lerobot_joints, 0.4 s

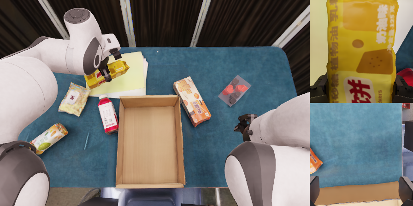R joints 0 -40 0 -153 0 112 45, 330 -253 311, -2 -1 -100, -100 0 2, 85. L joints 0 24 -2 -111 1 134 12, 622 226 142, 0 0 -100, -86 -51 0, 54. Camera 248 -4 876, 33 1 -94, 7 -100 1
{"right_j1.pos": -0.2, "right_j2.pos": -39.5, "right_j3.pos": -0.3, "right_j4.pos": -153.2, "right_j5.pos": -0.5, "right_j6.pos": 112.3, "right_j7.pos": 44.9, "right_grip.pos": 100, "left_j1.pos": -0.1, "left_j2.pos": 23.6, "left_j3.pos": -2.2, "left_j4.pos": -110.5, "left_j5.pos": 0.9, "left_j6.pos": 134.0, "left_j7.pos": 11.5, "left_grip.pos": 64}

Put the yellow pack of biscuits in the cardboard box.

{"right_j1.pos": -0.2, "right_j2.pos": -39.5, "right_j3.pos": -0.3, "right_j4.pos": -153.2, "right_j5.pos": -0.5, "right_j6.pos": 112.3, "right_j7.pos": 44.9, "right_grip.pos": 100, "left_j1.pos": -2.5, "left_j2.pos": 16.7, "left_j3.pos": -4.2, "left_j4.pos": -117.3, "left_j5.pos": 1.8, "left_j6.pos": 133.8, "left_j7.pos": 11.8, "left_grip.pos": 64}
